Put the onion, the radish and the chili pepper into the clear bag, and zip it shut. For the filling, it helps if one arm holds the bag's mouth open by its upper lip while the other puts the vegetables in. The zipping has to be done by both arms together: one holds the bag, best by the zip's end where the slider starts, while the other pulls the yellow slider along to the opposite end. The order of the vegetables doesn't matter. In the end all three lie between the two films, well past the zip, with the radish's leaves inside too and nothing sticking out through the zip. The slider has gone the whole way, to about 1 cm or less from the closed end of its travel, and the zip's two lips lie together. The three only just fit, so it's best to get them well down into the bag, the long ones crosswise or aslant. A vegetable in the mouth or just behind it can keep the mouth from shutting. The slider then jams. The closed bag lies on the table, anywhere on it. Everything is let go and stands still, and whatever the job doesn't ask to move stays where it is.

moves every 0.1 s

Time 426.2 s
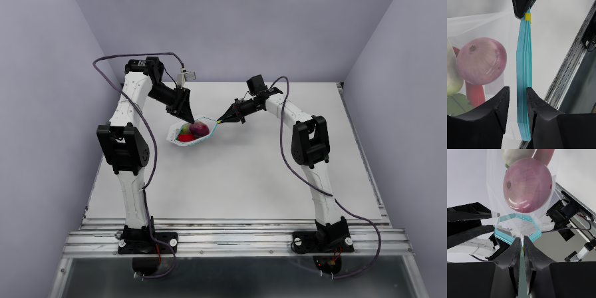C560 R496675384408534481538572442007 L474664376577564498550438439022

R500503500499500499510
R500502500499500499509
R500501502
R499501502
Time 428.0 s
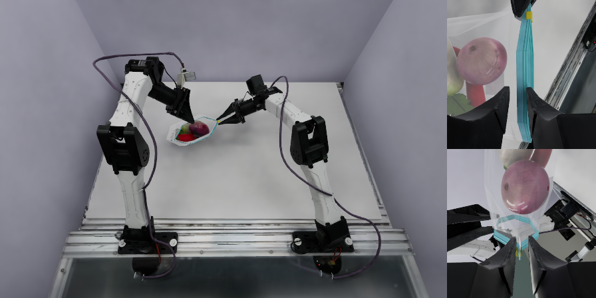C560 R496676384408535481539571441013 L474664376576564498550439439022

R500500500500500500483
R500500500500500500490
hold
hold
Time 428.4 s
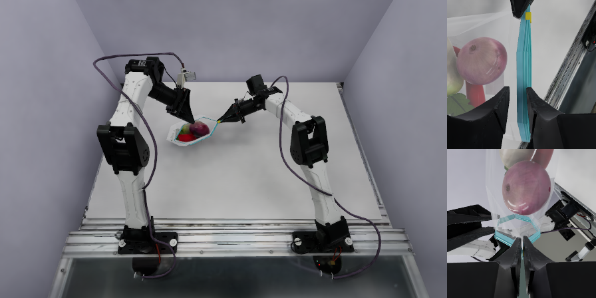C560 R496676384408535481539571441004 L475664376577564498550438439022

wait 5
L499501500503500498500
L499503499505500497500
L499505498508500496500
L498502501512500496500
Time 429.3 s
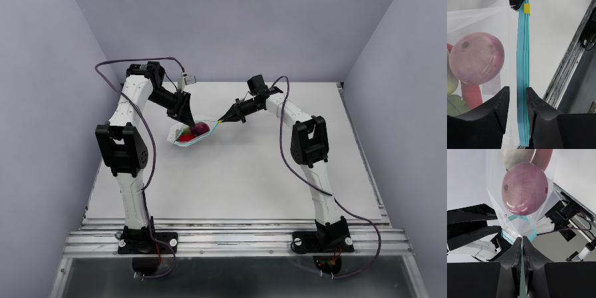C560 R497676385408535482539571441003 L475667373578563497549436440022

R500498499 L497497505513500497500
R500498499 L497494508512500497500
R500498499 L497492509510500498500
R500498499 L497492509509500498500
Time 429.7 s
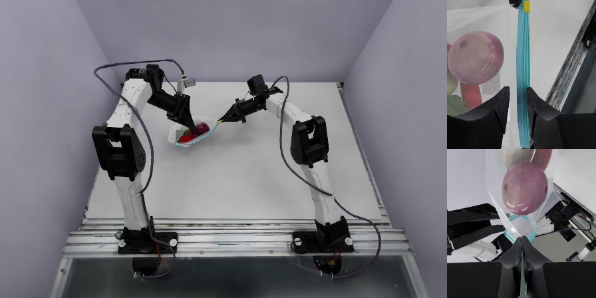C560 R497676385408535482539570441003 L475668373578562499549438439022

R500498499 L497491508509500498500
R500498499 L497491508509500498500
R500498499 L497492508509500498500
R500498499 L498492507508500498500
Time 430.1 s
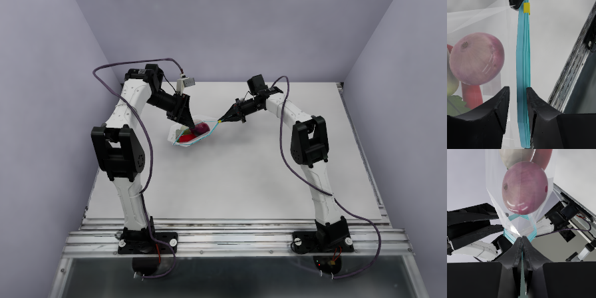C560 R497676385408535482539571441003 L475668373579562501548439437022

R500498498 L498493506506500498500
R500498498 L498494504504500499500
R500499498 L499496503
R500499498 L499497502
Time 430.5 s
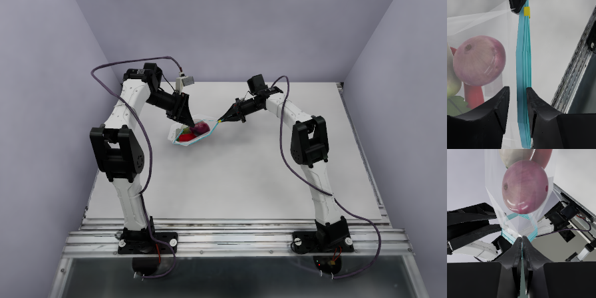C560 R497676385408535482538571441003 L474667375579561503548441435022

R500499498 L499497501
R500499498 L499497501
R500499498 L499497501
R500499498 L500497501
L500497501
L500498500
hold
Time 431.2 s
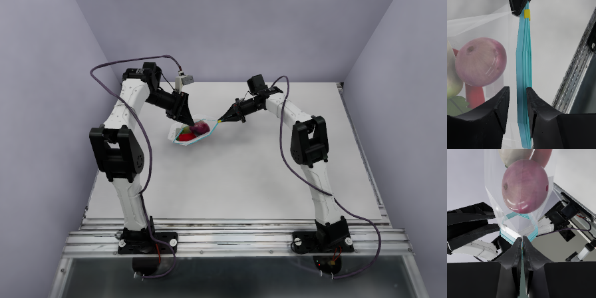C560 R496676385408535482538571441003 L474666375580560504547442434022

hold
hold
hold
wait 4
L500500499499500500514
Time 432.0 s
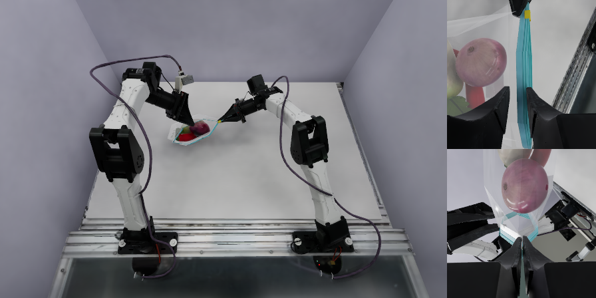C560 R497676385408535481539571441003 L474666375580560504547442434023

L500500499499500500509
L500501499499500500506
R500499502 L504506493495501501500
R500498503 L507509490493502501500
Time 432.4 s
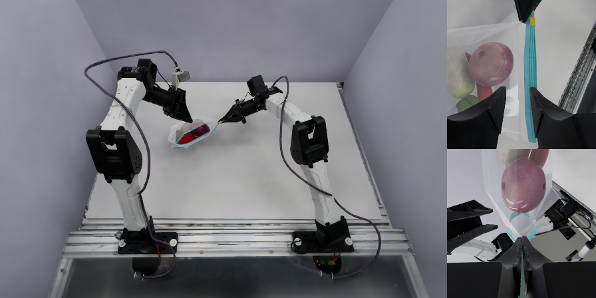C560 R497677384408535481539570440002 L472664378580560509548446431031

R499498503 L506509490493502501500
R499497503 L505509491493501501500
R499497503 L495499491497501502500
R500498503 L485488491500501504500
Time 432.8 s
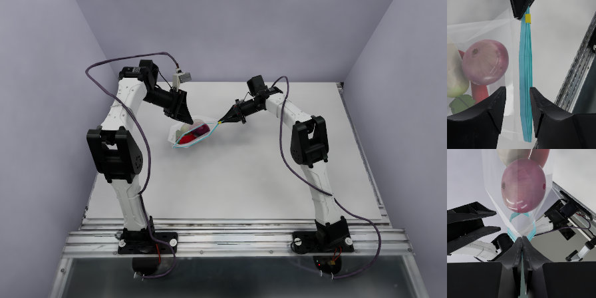C560 R497677384408535481539570441002 L473664375579561506548444433031

R500498502 L490484491507500508500
R500498502 L501480492515500512500
R500498501 L509483492520500515500
L516482494524500516500
